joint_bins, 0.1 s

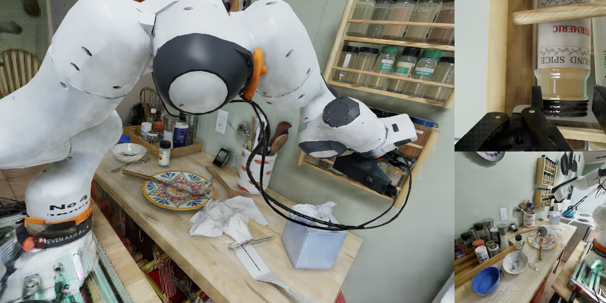R joints 103 -44 -121 -103 19 197 -56, 719 -440 306, 88 -28 -39, 30 96 -2, 43. Camera -86 -517 503, 69 62 -37, 71 -68 18

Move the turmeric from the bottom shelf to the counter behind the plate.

128 128 128 128 128 128 128 126
